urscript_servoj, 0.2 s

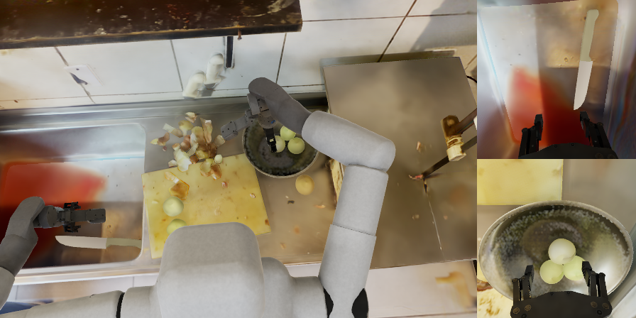R joints 105 19 -128 -71 31 29 67, 495 -162 381, 0 -14 -99, 98 21 -3, 71. L joints -75 98 107 -106 2 10 -48, 299 478 283, 20 0 -98, -98 0 -20, 55. Camera 12 -29 1476, 36 -2 -93, -6 -100 0
servoj([1.8289, 0.3298, -2.2352, -1.2326, 0.5422, 0.5096, 1.1651]) # right
rq_move(7) # right
servoj([-1.3117, 1.7041, 1.8628, -1.8548, 0.0324, 0.1688, -0.8293]) # left
rq_move(62) # left

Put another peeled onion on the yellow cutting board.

servoj([1.8187, 0.3241, -2.2449, -1.1891, 0.5383, 0.4916, 1.1823]) # right
rq_move(0) # right
rq_move(60) # left
